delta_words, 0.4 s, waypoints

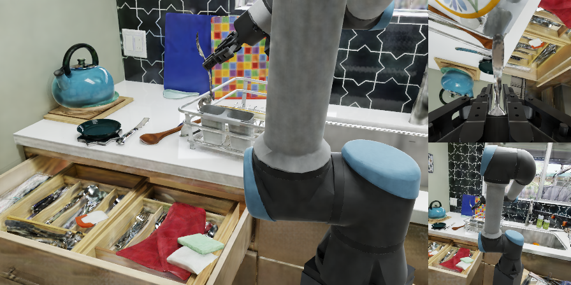R -8 234 965, -72 66 22, -16 16 -97, 15. Camera 749, 0 43 90, 100 0 0

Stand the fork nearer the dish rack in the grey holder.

R right 2 down 50 away 11 ccw 1 tipleft 1 close 14
